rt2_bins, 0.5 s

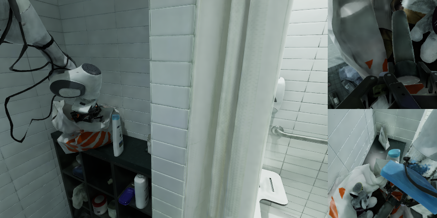R 592 124 165, 32 46 -83, 83 -56 1, 37. Camera -66 -422 502, 93 19 -33, 20 -98 1

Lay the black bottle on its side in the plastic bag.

0 128 128 118 128 128 128 255
